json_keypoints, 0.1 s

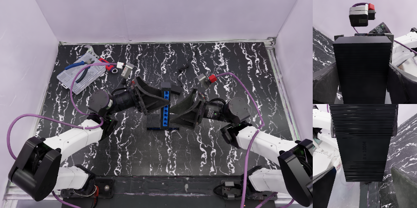R 192 -17 260, 11 98 17, 76 2 -65, 86. L 229 10 305, 25 -93 26, -77 -3 64, 65. Camera -171 13 959, 50 3 -87, 1 -100 -3
{"right": {"points": [177.9, -134.4, 239.1, 151.5, -18.3, 294.1, 231.9, -15.7, 225.3]}, "left": {"points": [199.6, 121.8, 273.6, 196.6, 8.6, 331.8, 262.0, 10.9, 277.3]}}

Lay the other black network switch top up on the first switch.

{"right": {"points": [178.2, -131.1, 240.2, 151.5, -15.1, 295.6, 232.3, -12.3, 226.6]}, "left": {"points": [199.5, 121.8, 273.6, 212.4, 9.2, 318.7, 246.2, 10.3, 290.6]}}
